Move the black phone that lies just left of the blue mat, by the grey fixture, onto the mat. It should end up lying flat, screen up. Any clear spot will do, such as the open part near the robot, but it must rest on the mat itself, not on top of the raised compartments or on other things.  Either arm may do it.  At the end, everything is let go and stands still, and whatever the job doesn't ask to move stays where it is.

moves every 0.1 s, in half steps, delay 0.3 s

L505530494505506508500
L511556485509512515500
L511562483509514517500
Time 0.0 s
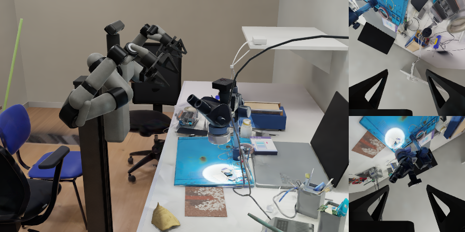C519 R503596628578562493540460582089e408624603 L517597754577563492477540589089e428624799

L512558479511514517500e521496508
L514564479511516517500e525492510
L514564479513516517500
L514560479511516517500
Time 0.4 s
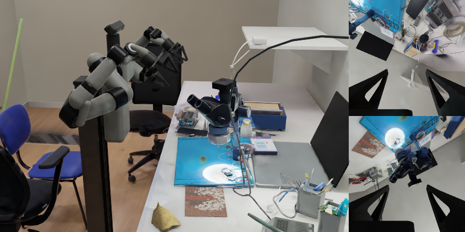C519 R503596628578562493540460582089e408624603 L518607753570571490478534591089e429623800

L516568475512516521500
L516564475512516519500
L516564477511516517500
L514568477512518519500
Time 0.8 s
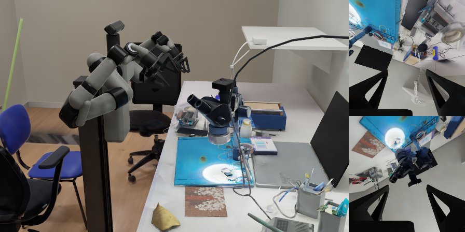C519 R503596628578562493540460582089e408624603 L522622749557582491483522596089e435620803

L514564477510516519500
L514564477510516519500
L514568479512516519500
L514566481512516519500
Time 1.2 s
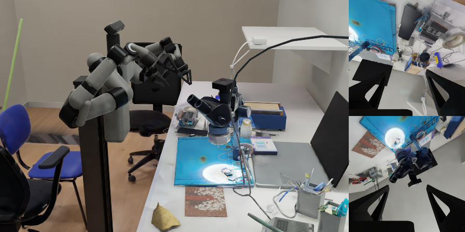C519 R503596628578562493540460582089e408624603 L525635744545589492490513599089e442614805

L512566479512516519500
L512568479512516519500
L510568481510516519500
L511568483510516519500
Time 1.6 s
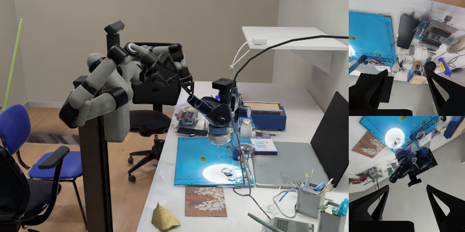C519 R503596628578562493540460582089e408624603 L527648741532595496498505600089e453608805

L509570485512516521500e578440477
L507570485512518521500e580434471
L513556487511518515500
L517552487511516513500
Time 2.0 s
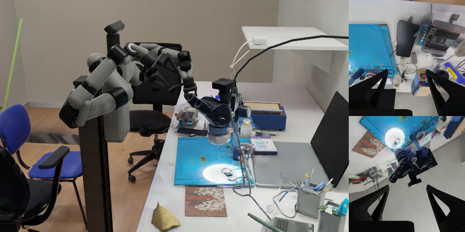C519 R503596628578562493540460582089e408624603 L529664738516599500507499600089e466601802

L505562494511514517500e574456448
L496548494507512515500e555458457
L504532496507508507500
L514522495504506502500
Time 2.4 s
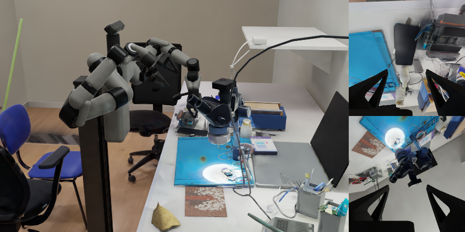C519 R503596628578562493540460582089e408624603 L531674736507600505516494599089e478593796

L506530498504506504500e533476465
L498528496502506506500e531472465
L502516500502506504500
L506510496
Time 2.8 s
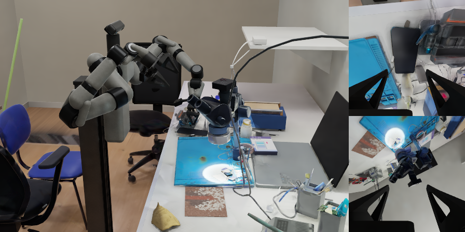C519 R503596628578562493540460582089e408624603 L531682736501600509521491597089e486589789

L506512499502502502500e522480472
L500516498502504504500e523476466
L502514500502504504500
L504508498
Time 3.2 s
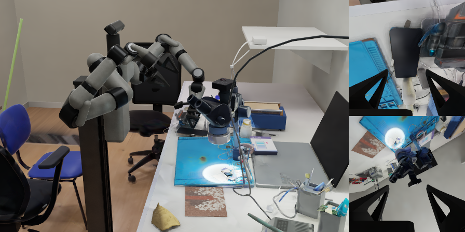C519 R503596628578562493540460582089e408624603 L531686735498599510523490597089e490586785

L506504499
Le507492489
Le507490489
hold
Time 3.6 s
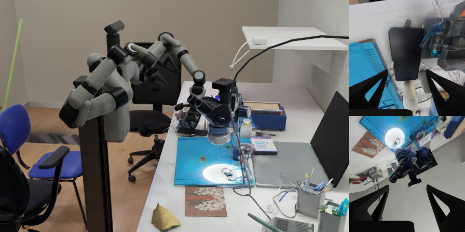C519 R503596628578562493540460582089e408624603 L531688735497599511525490596089e493584781

L504496500
hold
hold
hold
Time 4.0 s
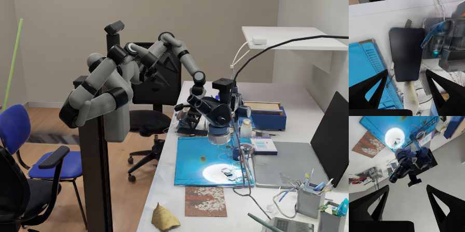C519 R503596628578562493540460582089e408624603 L531689735496599511525490596089e494583780

hold
hold
L502518502
L502532506502498500500
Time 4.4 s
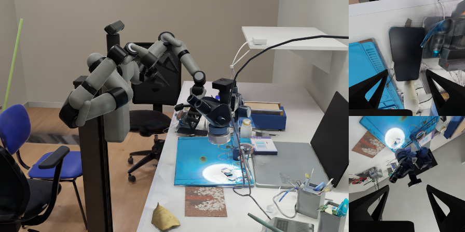C519 R503596628578562493540460582089e408624603 L531689735497599511525490596089e494583780

L500528504
L496526502
L502524502
L502524500e511502485
L498516498e511496485
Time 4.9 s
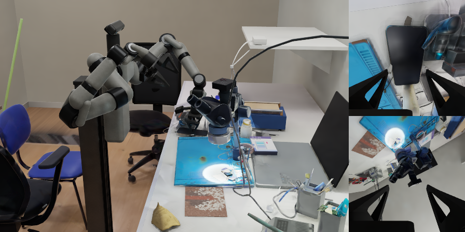C519 R503596628578562493540460582089e408624603 L531693736496599512525489596089e495585779

L498510500
L504508502
L504508504496500500500
L503504508494498501500
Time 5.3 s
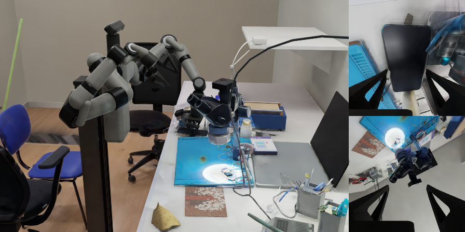C519 R503596628578562493540460582089e408624603 L531697736496599512525489596089e497586777

L499508508486498505500
L498512504480498506500e493510513
L498510502486496503500e499506506
L498504502
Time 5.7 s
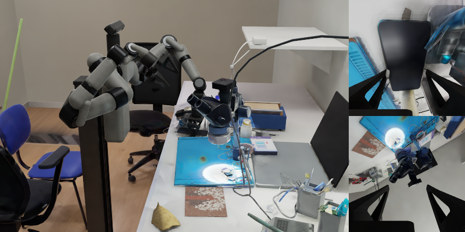C519 R503596628578562493540460582089e408624603 L532698737496600509525492596089e496587777

hold
hold
L500500502500500500478
L500500502500500500478
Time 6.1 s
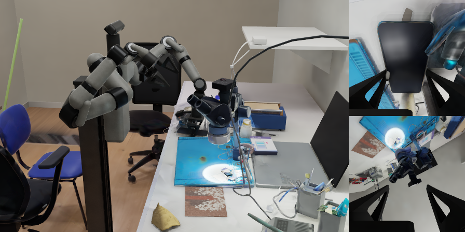C519 R503596628578562493540460582089e408624603 L531699737494600501524501597089e496588779

L500500502500500500484
L500500502500500500484
L500500500500500500484
L500486496
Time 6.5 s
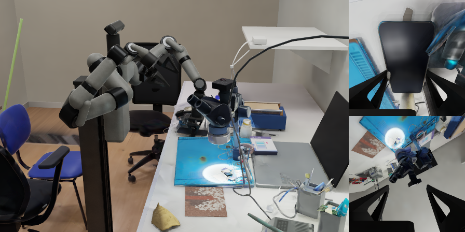C519 R503596628578562493540460582089e408624603 L531699737494600501524501597084e496588779

L498474494
L494460480
L491454467
L489460463
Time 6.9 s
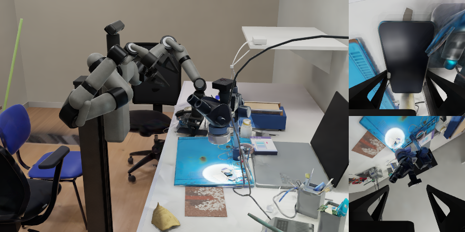C519 R503596628578562493540460582089e408624603 L531698737494600501524500597084e495587779

L495464460
L500476476
L503488488
hold
